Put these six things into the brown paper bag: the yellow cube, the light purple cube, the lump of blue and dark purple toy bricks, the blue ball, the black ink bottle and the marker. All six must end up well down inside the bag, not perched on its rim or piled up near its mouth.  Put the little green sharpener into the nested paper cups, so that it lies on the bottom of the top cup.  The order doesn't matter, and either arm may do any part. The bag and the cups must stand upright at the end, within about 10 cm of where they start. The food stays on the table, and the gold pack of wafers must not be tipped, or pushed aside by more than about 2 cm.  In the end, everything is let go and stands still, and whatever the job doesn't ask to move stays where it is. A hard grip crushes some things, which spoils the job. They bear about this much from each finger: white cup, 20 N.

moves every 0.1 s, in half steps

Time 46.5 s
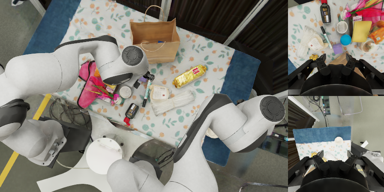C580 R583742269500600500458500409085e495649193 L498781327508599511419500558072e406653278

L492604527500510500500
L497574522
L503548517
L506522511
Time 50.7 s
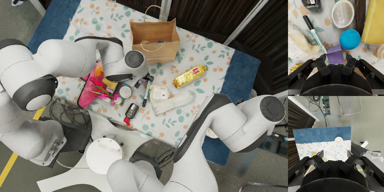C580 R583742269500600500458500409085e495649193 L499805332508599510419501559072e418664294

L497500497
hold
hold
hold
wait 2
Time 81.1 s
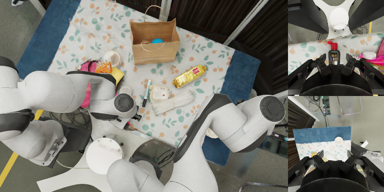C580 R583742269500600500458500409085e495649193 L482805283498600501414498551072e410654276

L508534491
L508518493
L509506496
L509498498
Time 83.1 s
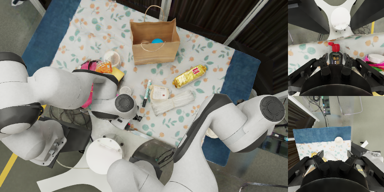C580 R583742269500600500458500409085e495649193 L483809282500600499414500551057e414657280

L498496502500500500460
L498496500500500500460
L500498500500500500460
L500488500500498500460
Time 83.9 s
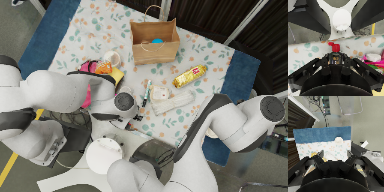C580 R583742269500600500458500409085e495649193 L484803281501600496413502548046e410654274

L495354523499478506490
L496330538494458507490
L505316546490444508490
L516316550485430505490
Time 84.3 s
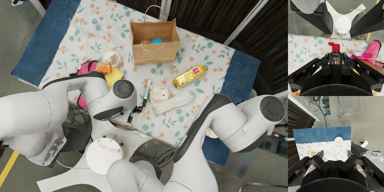C580 R583742269500600500458500409085e495649193 L482785286498600494405500531046e398648257

L523324554477420503490
L528340559471412500490
L532356560468410497490
L537368565466410495490
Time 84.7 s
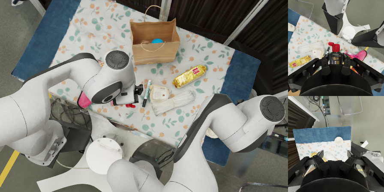C580 R583742269500600500458500409085e495649193 L484757297504599484402501482046e390648246

L539376566467410493490
L542380572468410489490
L543382575470410486490
L544386583471410482490
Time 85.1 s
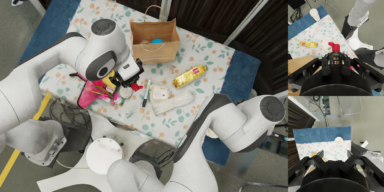C580 R583742269500600500458500409085e495649193 L489740309520595477421502439046e389648248

L542390589474410480490
L544398601476410479490
L549404615480410477490
L555422634485412474490
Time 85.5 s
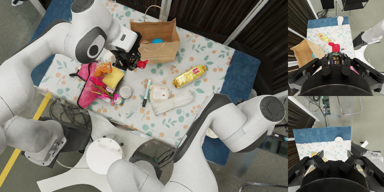C580 R583742269500600500458500409085e495649193 L493726326540590484459502409046e389648249

L560438650485414472490
L564472659487422475490
L569504664487432477490
L571540648488454481490
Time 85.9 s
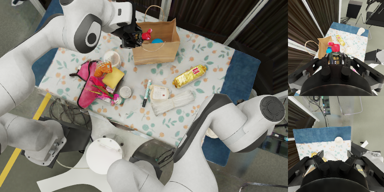C580 R583742269500600500458500409085e495649193 L498721348553585503499504400046e391648254

L571564630489472485490
L563574599488486491490
L553574577489494494490
L542556552493500496490
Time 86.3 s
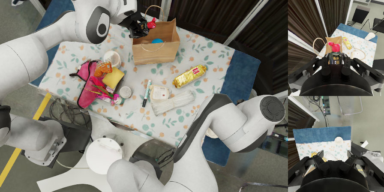C580 R583742269500600500458500409085e495649193 L502730360556583506509501400046e395649268

L534538534
L526518520
L524506513
L520500510
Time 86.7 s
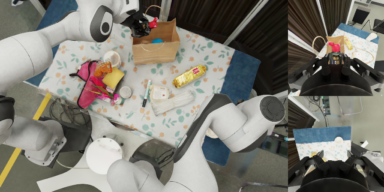C580 R583742269500600500458500409085e495649193 L504735363557582505510499400046e397650274

L520500512
L518502512
L518504512
L516504512
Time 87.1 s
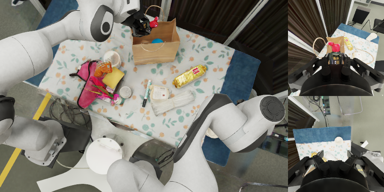C580 R583742269500600500458500409085e495649193 L505734363557582505509500400046e397650274

L514506509
L509506508
L505504505
hold
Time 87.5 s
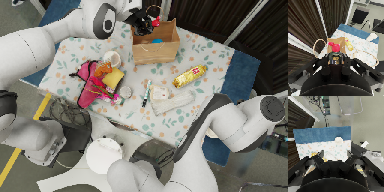C580 R583742269500600500458500409085e495649193 L507735364557582504508499400046e398651277

L497498497
L495496495
L495496495
L495496495
L495496495
L495496495
L495496495
L495498495
L495498495
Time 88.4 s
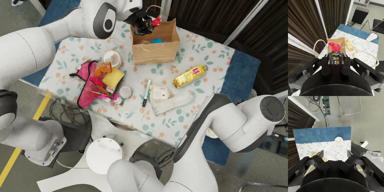C580 R583742269500600500458500409085e495649193 L507735365557582504507499400046e398651277

L495500497
L495502497
L495504497
L497504497
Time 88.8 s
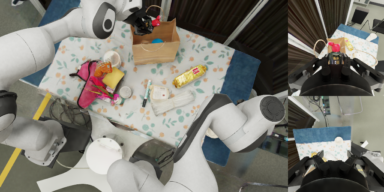C580 R583742269500600500458500409085e495649193 L507734364557582503507499400046e398651277

L497504497
hold
hold
hold
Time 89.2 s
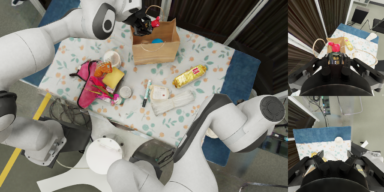C580 R583742269500600500458500409085e495649193 L507735364557582503507499400046e398651277

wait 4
L502510502
L503522505
L505548505500502500490
L509572508
L512584509
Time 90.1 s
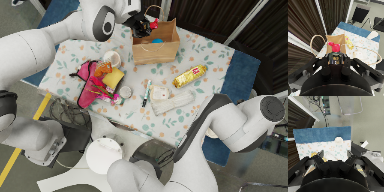C580 R583742269500600500458500409085e495649193 L505740364556583504508499400046e398651277

L519590508
L520574504499502496514
L518558500499502494510
L518534500499502494510
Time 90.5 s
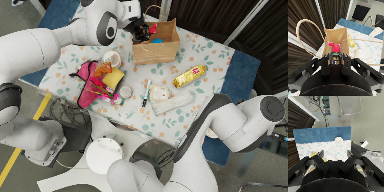C580 R583742269500600500458500409085e495649193 L504750364555583503507499400053e399652282

L518516500499502494507
L518508502
L518508502
L518508502
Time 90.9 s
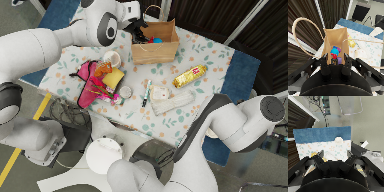C580 R583742269500600500458500409085e495649193 L504751364556583503507499400056e400652282

L518508502
L516508501
L514508503
L511506504
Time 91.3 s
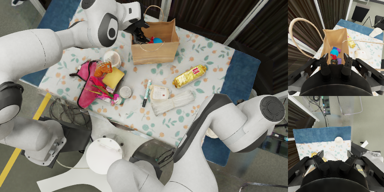C580 R583742269500600500458500409085e495649193 L506751363557582503506499400056e400653283

L507502506
L505500503
L503498503
L502496502
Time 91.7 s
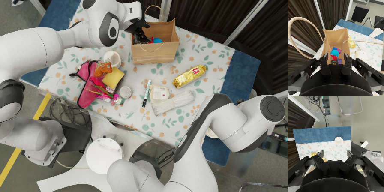C580 R583742269500600500458500409085e495649193 L507752364557582503506499400056e400653284

L500496500
hold
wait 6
L498488498
L498478500
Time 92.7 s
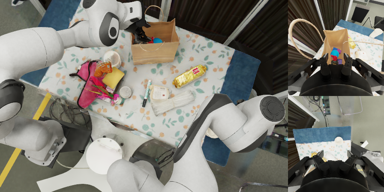C580 R583742269500600500458500409085e495649193 L507752364558582503506499400056e400653284

L491448494500500502475
L482422488500500502475
L450412457502516511475
L419410430503530517489
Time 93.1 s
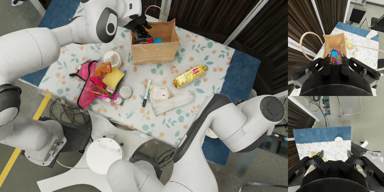C580 R583742269500600500458500409085e495649193 L507743361558581498501498400031e399652279

L394438394508552528500
L376470371515568536500
L382512360520578541500
L395540359524584540500
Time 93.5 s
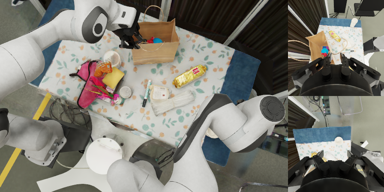C580 R583742269500600500458500409085e495649193 L494736344544588484465500406030e394648265

L420562368529586539500
L438574376533588536500
L455582384537588530500
L464586390539588527500
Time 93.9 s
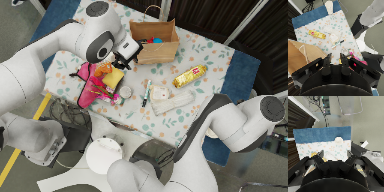C580 R583742269500600500458500409085e495649193 L489746324523596481426504432030e393648257

L474592402544588522500
L480596412547588518500
L489604418548590512500
L496610422549590508500
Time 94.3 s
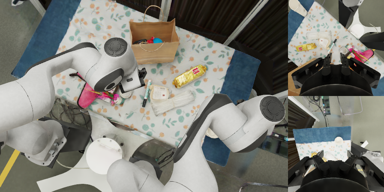C580 R583742269500600500458500409085e495649193 L490760308510599494404508474030e394648254

L510624426547588502500
L521636429543586499500
L529642443531568496500
L532638454519550496500
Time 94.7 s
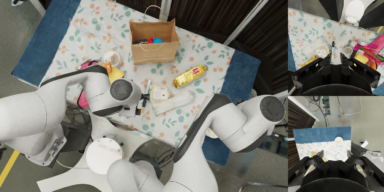C580 R583742269500600500458500409085e495649193 L493777298512598514402509518030e397649256

L529606471507528497500
L528592485497514497500
L528582496495504497500
L526564503
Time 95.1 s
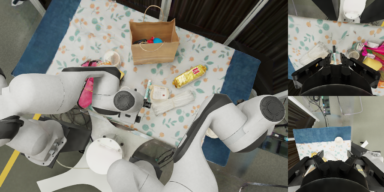C580 R583742269500600500458500409085e495649193 L496791295513598514404509528030e405651272

L522552501
L517534497
L513518495
L511506496
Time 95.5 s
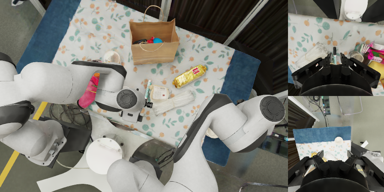C580 R583742269500600500458500409085e495649193 L497796295513598512404509527030e409654279

L509502498
L506502499
L504502501
L504504499
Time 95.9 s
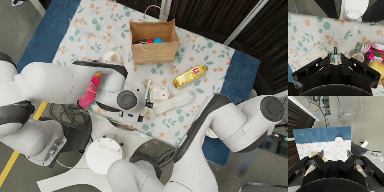C580 R583742269500600500458500409085e495649193 L498795295514598513404510527030e409654279

L502504498
L502504498
L502504498
hold
